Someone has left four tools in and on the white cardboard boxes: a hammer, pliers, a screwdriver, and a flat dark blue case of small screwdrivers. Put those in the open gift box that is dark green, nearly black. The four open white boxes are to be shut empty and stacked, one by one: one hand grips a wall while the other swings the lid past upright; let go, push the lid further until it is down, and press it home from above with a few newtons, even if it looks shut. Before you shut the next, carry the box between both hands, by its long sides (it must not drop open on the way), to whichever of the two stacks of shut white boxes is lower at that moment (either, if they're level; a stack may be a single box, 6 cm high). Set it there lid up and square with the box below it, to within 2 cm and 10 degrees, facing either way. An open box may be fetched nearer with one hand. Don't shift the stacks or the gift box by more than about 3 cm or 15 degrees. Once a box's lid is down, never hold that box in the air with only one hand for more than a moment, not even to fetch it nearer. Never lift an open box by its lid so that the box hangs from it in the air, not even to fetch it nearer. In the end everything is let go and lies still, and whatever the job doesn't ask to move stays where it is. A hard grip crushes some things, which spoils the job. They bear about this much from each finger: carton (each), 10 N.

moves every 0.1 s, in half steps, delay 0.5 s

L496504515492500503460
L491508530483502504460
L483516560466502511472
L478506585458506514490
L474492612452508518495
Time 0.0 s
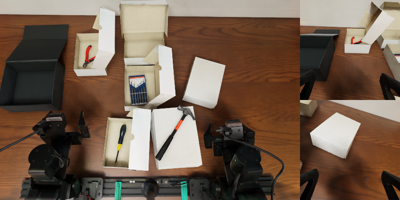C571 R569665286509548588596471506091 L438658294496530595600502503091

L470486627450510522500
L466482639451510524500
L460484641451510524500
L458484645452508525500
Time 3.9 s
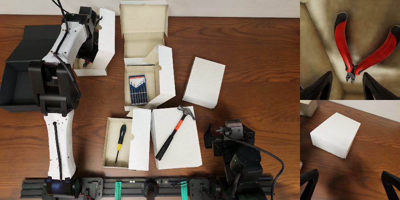C571 R569665286509548588596471506091 L436693362477597507593524472042

L500530483493498497500
L500530483493498497500
L500530483492500498500
L500530483492500498500
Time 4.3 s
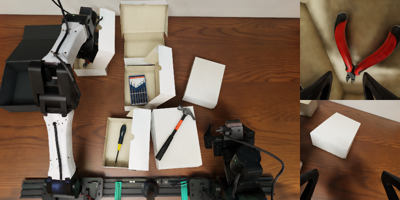C571 R569665286509548588596471506091 L436693362477597507593524473042

L500516483493498497500
L500504483493498497500
L500474483493500497500
L500446486493500497500
L501418497
L501406509
L501428504
L501450504
L500482500
hold
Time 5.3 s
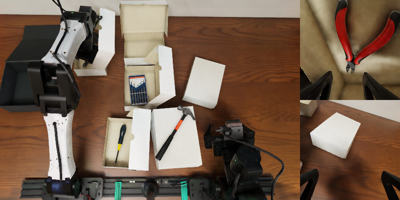C571 R569665286509548588596471506091 L436686360477597503593523472042

L499506496
L498502494
L500500493
L501500494
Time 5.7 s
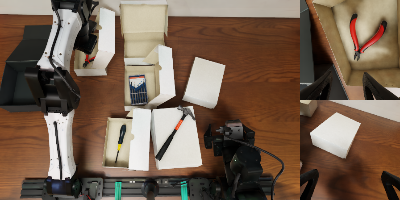C571 R569665286509548588596471506091 L436675361477597506593524473042

L502500496
hold
hold
hold
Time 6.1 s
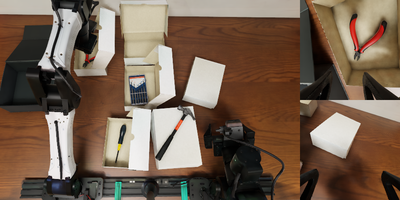C571 R569665286509548588596471506091 L436675361477597505593524473042

hold
hold
L499514498
L496530498
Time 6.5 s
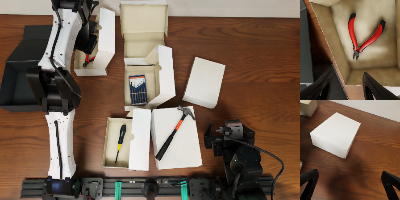C571 R569665286509548587596471506091 L437676360478597505593523472042

L494560492
L495564489501502502500
L494548487
L494528492
L494506499507500500500
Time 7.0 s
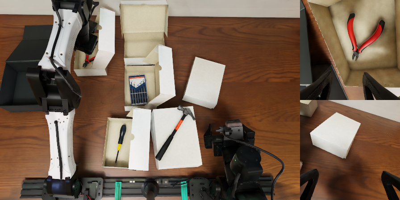C571 R569665286509548587596471506091 L437680361478598504593522472042

L494504502507500500500
L494510502506500501500
L494516502
L494514502
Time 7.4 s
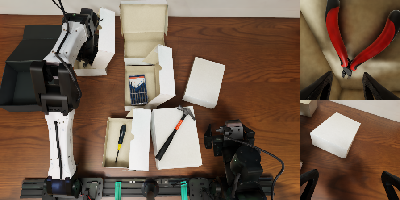C571 R569665286509548587596471506091 L437695358478598501593521470042

L496514501
L496514501
L494514502
L494514502
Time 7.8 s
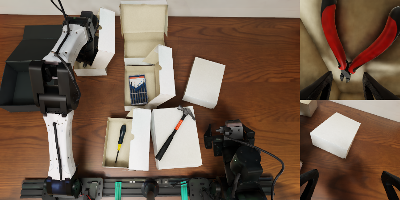C571 R569665286509548587596471506091 L436696358478598503593522469042

L496514501
L494514502
L494514502
L496512501
L496508501
L494508502503498501493
L494508502503498501493
L493508500504496502486
L490508500502496503486
L489506498502496503486
L483504500502496506487
L483504497501496504489
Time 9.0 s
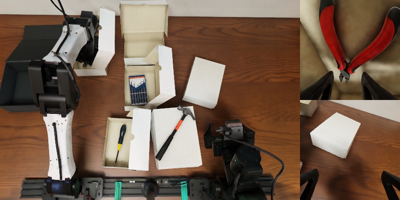C571 R569665286509548587596471506091 L437696359479598503593521469035

L483504497501496504490
L485504496501496504490
L487504495499496503491
L487504495499496503495
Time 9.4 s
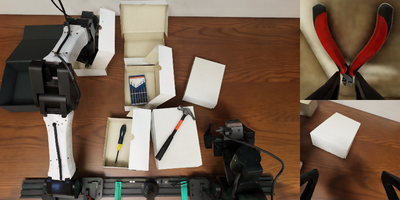C571 R569665286509548587596471506091 L438696359480598505593520469018

L488504493499496503495
L487504495499496503495
L487504495
L487502495
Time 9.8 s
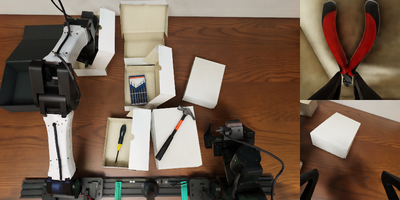C571 R569665286509548587596471506091 L438696359479598505593521469015

L488504493
L487502495
L488504493
L488502493
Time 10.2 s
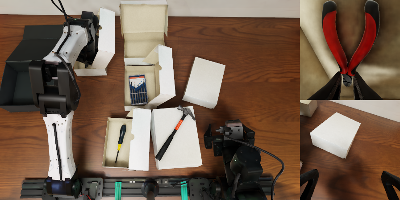C571 R569665286509548587596471506091 L438696359479598505593521469015

L487502495
L487492495
L487482495
L487458495
L489436498
L490410507
L494390523511498502490
L486378519513496501490
L475378510513494501490
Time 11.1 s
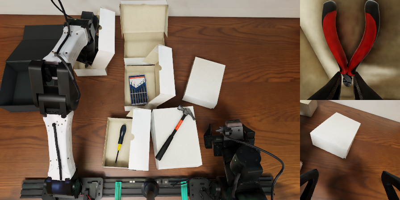C571 R569665286509548587596471506091 L437696358479598504593521469015

L451378488513490501490
L432368474513486501490
L411368454516484502490
L396370447520482501490
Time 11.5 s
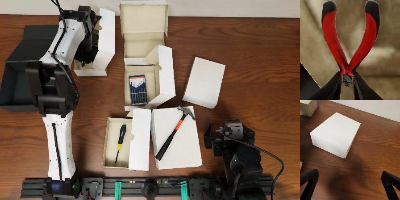C571 R569665286509548587596471506091 L436684357478598500593520469015

L386408428517482503490
L381450416511482502490
L378486406504482502490
L376500403501482502490
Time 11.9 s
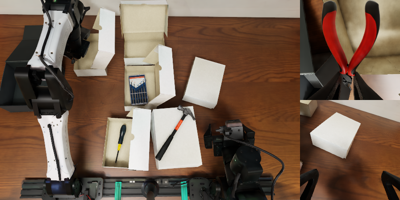C571 R569665286509548587596471506091 L426673351479598495595520476015

L382498408504484502490
L387492412506486501490
L414490433507490503490
L436490452507494503490
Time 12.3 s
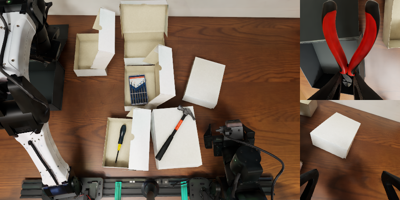C571 R569665286509548587596471506091 L406665338478598498597522491015

L472500476
L492506491506504501490
L502526499506506501490
L501542502506504501490
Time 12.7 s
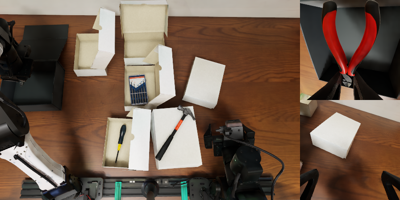C571 R569665286509548587596471506091 L387670324479598494598521502015

L504560499
L504572499
L505570497
L506570494
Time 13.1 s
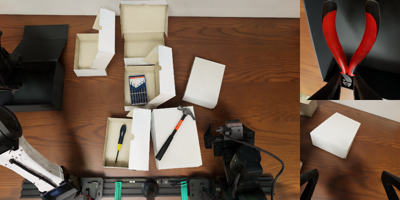C571 R569665286509548587596471506091 L381675319479597494597522505015

L507550496
L505534497
L503516501499502498524
L503510501499502498524
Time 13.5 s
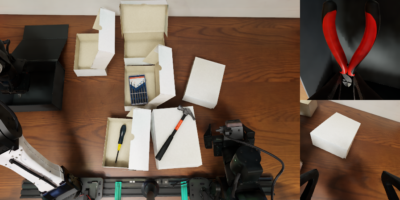C571 R569665286509548587596471506091 L381685320476597498597524505015

L503508501499502498517
L503508501
L503508501
L504508499
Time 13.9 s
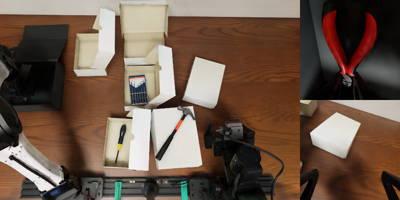C571 R569665286509548587596471506091 L381693319477597497597523505018

L503508501
L503506501
L503504501
hold
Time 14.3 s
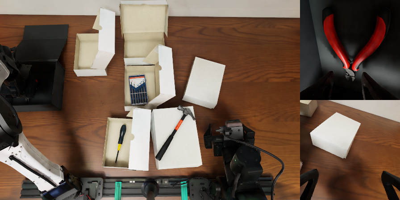C571 R569665286509548587596471506091 L381693319477597497597523505038

hold
hold
L501478502
L501458502
L505412504
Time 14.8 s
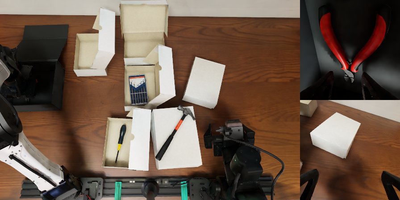C571 R569665286509548587596471506091 L381694319477597496597523504038

L500366517508502502500
L518342524518504505506
L542334522526508506506
L587358504526512502500
L620382496526518499500
L645408479522518493500
L654426463517516489500
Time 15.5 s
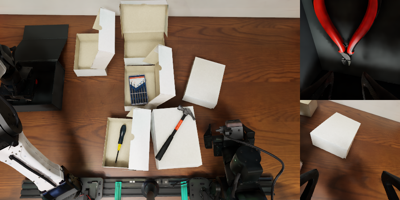C571 R569665286509548587596471506091 L384687314482598488598518502040

L655432461517514489500
L655432458517512489500
L655432458518512488500
L652434457517510486500
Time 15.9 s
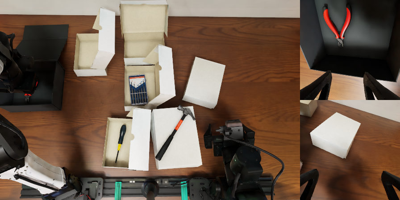C571 R569665286509548587596471506091 L397668314481598499598519495044

L650436454515510487500
L652438453514508485500
L650438454516506484500
L649434457518504483500
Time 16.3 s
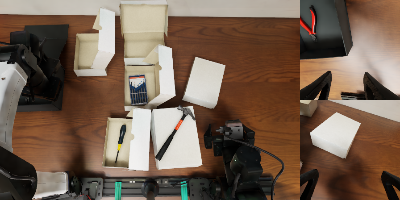C571 R569665286509548587596471506091 L426657307487599507597514480044

L650426461519504482500
L650422461521504481500
L650424461518504480500
L650432461515504483500
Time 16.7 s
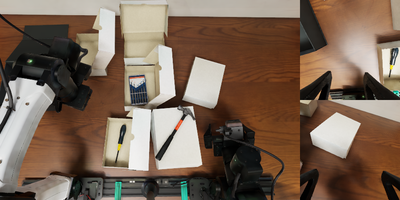C571 R569665286509548587596471506091 L449652300492599510595510469044

L647440464514502485500
L644440463514504485500
L641438465514504485500
L639438466516504484500
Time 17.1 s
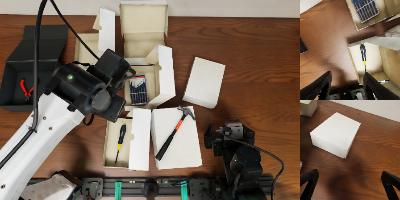C571 R569665286509548587596471506091 L475644293501599517591506458044

L620454474515502487500
L597468480512502489500
L556484494510498493500
L530494501508496494500
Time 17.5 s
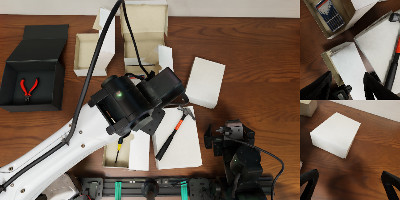C571 R569665286509548587596471506091 L505635284511597520585501448044

L512488507510496493500
L505486504508496494500
L498488501506496498500
L497488499506496498500
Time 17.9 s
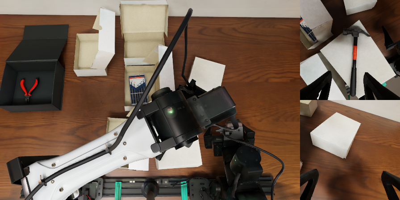C571 R569665286509548587596471506091 L523633280516596523583500444044

L497488499506496498500
L497488499506498498500
L496488501
L496490501
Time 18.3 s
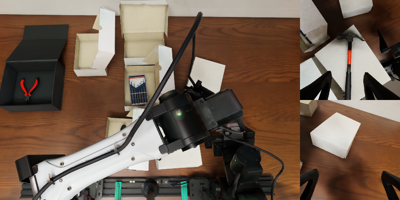C571 R569665286509548587596471506091 L526634280518595524583499444044

L496490501
L497490499
L497490499
L499490498
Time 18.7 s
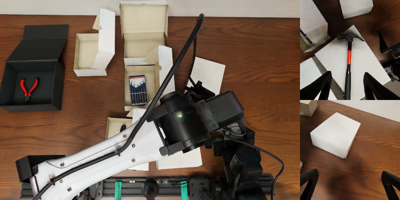C571 R569665286509548587596471506091 L526633280517595526583500445044

L499492498
L499496498
hold
hold
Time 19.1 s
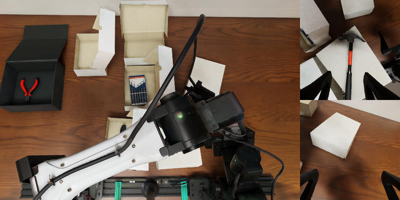C571 R569665286509548587596471506091 L525633281517595527584501445044

hold
hold
L502516503
L506530506
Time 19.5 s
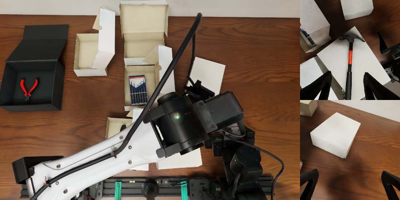C571 R569665286509548587596471506091 L525632280518595527584500445044

L507556510
L506576513498502504500
L502576513496502505500
L499570513496502505500
L499552513
L496544512
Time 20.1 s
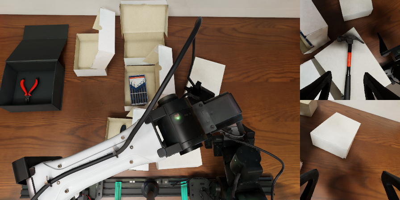C571 R569665286509548587596471506091 L527636281519594528584499445044

L495532511
L495524511
L494514509
L494508509
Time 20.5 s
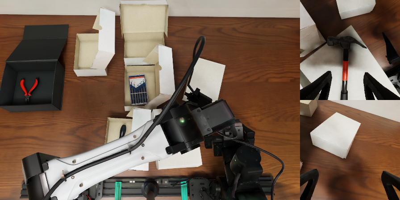C571 R569665286509548587596471506091 L529647282518594527583500444044

L494506509
L496504508
L496504508
L497504507
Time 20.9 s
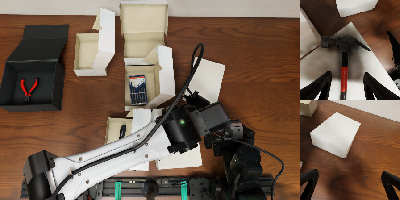C571 R569665286509548587596471506091 L529652282518594527583500444044

L499504503
hold
hold
hold
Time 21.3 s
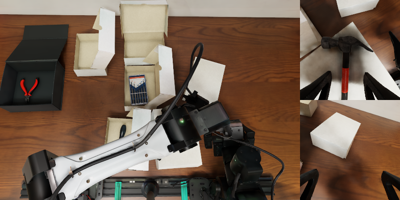C571 R569665286509548587596471506091 L528653283518595527583500444044

L500502500501500502460
L498502501501500502460
L498502501501500502481
L500502500501500502492
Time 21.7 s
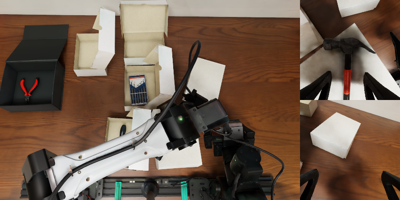C571 R569665286509548587596471506091 L528653283518595526583500444044

L500502500501500502492
L500502500501500502492
hold
hold
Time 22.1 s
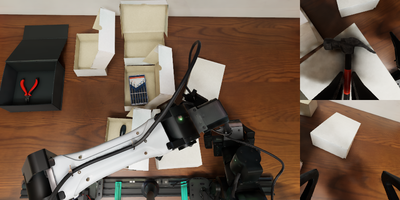C571 R569665286509548587596471506091 L528653283518595526583500444009

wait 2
L499486498
L498470497
L497432495
L502398496
L497382509507500488492
L483388518505500487492
L441420530503504491492
L407436548505504489492
L372452553505506489492
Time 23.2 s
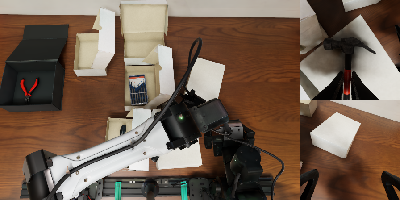C571 R569665286509548587596471506091 L524647282512596524583503444010

L357464549503512491492
L357482546503516491492
L363500544502518492492
L368516541500522493492
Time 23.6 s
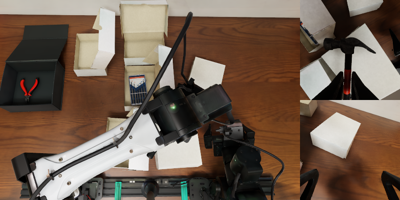C571 R569665286509548587596471506091 L517636287513596525584503445010

L371522541500524493492
L375526541502526492492
L378526541503526491492
L382526543505528489492
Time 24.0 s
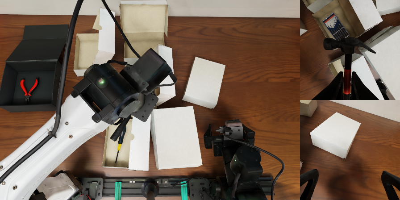C571 R569665286509548587596471506091 L493634296514595527585502447010

L383524545508528490492
L384530550506528491492
L384540554503528491492
L382542558503526491492
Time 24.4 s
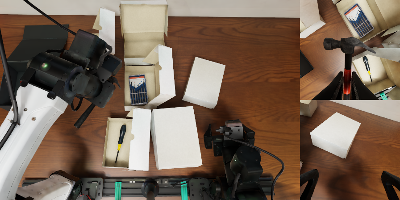C571 R569665286509548587596471506091 L464642307514596523585501447010

L382532565509526492492
L379516575516524492492
L375510580517522493492
L375512580518520495492
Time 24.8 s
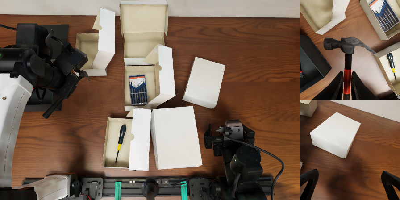C571 R569665286509548587596471506091 L442648313516596523583500444010

L379516575515518494492
L407516558514516493492
L430514550515514494492
L469512536513512494492
